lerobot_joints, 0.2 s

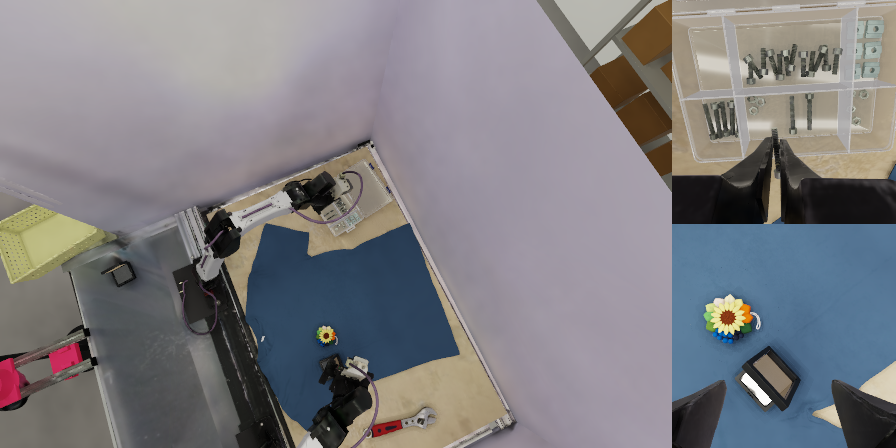R joints 15 85 66 -36 -23 -22, 330 -159 140, 39 51 -77, 73 -68 -9, 89. L joints 10 123 103 -40 3 3, 502 378 78, 49 2 -87, 8 -100 2, 5. Camera 385 24 1313, 10 21 -97, 91 -41 0
{"right_j1.pos": 15.1, "right_j2.pos": 85.2, "right_j3.pos": 65.9, "right_j4.pos": -36.1, "right_j5.pos": -23.1, "right_j6.pos": -22.3, "right_grip.pos": 100, "left_j1.pos": 9.7, "left_j2.pos": 123.2, "left_j3.pos": 103.5, "left_j4.pos": -40.4, "left_j5.pos": 2.9, "left_j6.pos": 2.9, "left_grip.pos": 6}

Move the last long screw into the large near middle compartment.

{"right_j1.pos": 15.1, "right_j2.pos": 85.2, "right_j3.pos": 65.9, "right_j4.pos": -36.1, "right_j5.pos": -23.1, "right_j6.pos": -22.3, "right_grip.pos": 100, "left_j1.pos": 9.2, "left_j2.pos": 123.8, "left_j3.pos": 98.4, "left_j4.pos": -32.2, "left_j5.pos": 0.2, "left_j6.pos": 0.7, "left_grip.pos": 0}
